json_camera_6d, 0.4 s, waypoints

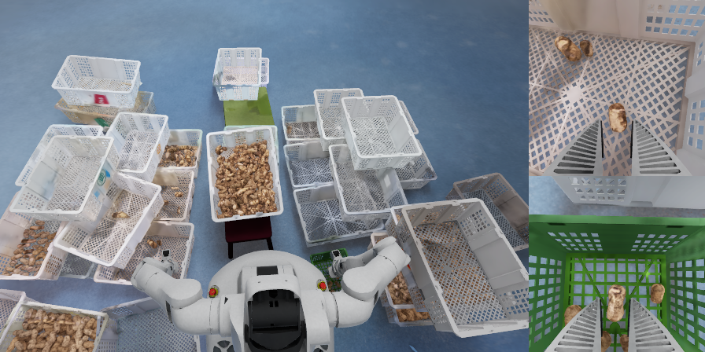R 379 547 1570, -3 40 91, 98 -18 11, 40. L -542 513 1592, -24 21 95, 96 -8 26, 41. Camera 1659, 0 -54 -84
{"right": {"position": [0.379, 0.547, 1.570], "rotation": [-0.208, -0.898, 0.388, 0.978, -0.178, 0.111], "gripper": 0.040}, "left": {"position": [-0.542, 0.513, 1.592], "rotation": [-0.131, -0.975, 0.178, 0.963, -0.082, 0.258], "gripper": 0.041}}

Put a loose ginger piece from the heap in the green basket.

{"right": {"position": [0.376, 0.510, 1.514], "rotation": [-0.209, -0.897, 0.389, 0.977, -0.179, 0.113], "gripper": 0.041}, "left": {"position": [-0.539, 0.495, 1.563], "rotation": [-0.132, -0.975, 0.178, 0.963, -0.083, 0.257], "gripper": 0.043}}
